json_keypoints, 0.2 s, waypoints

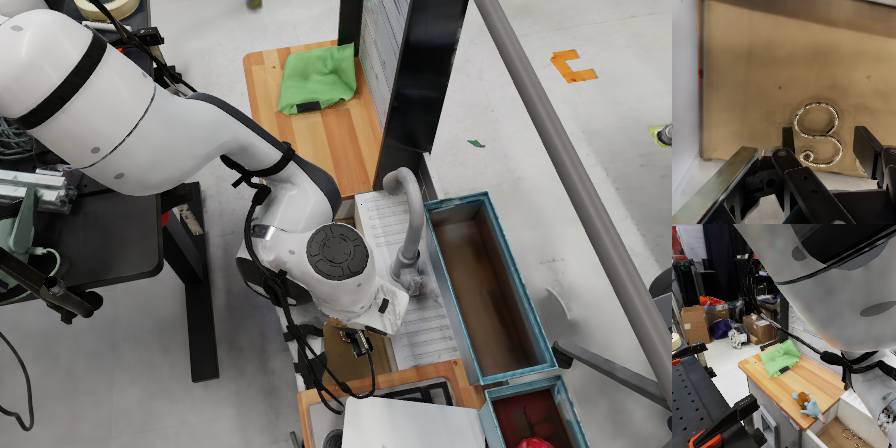R 612 -343 102, 8 0 -100, -22 98 -1, 49. Camera 549 -570 959, 7 45 -89, 99 -16 0
{"arm": {"points": [602.9, -343.7, 221.5, 619.7, -377.1, 102.3, 604.4, -309.4, 101.4]}}

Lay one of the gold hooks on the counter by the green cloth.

{"arm": {"points": [604.9, -343.3, 212.1, 622.6, -381.3, 93.3, 606.1, -306.2, 91.7]}}
